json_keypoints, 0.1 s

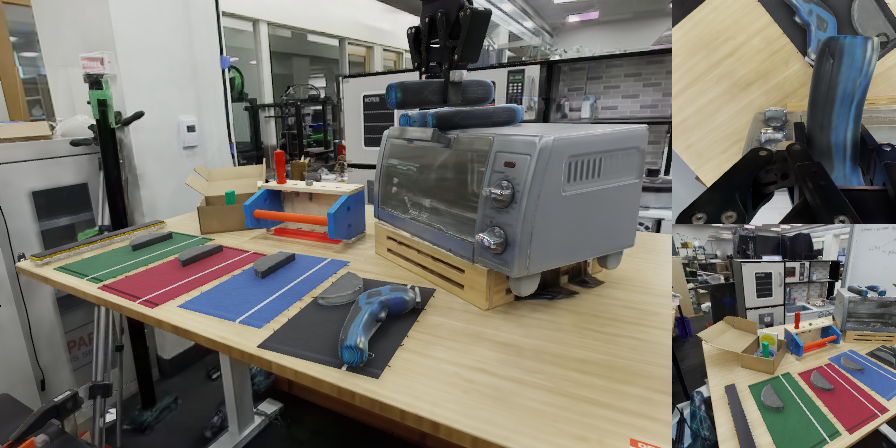R 536 -223 305, -3 1 -100, 59 81 0, 34. Camera -16 -410 305, 81 52 -28, 53 -85 -5
{"arm": {"points": [539.5, -225.2, 425.0, 520.4, -245.3, 305.1, 552.3, -201.5, 305.0]}}

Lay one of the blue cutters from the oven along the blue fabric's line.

{"arm": {"points": [496.0, -187.7, 428.6, 490.4, -196.2, 308.7, 500.8, -179.1, 308.6]}}
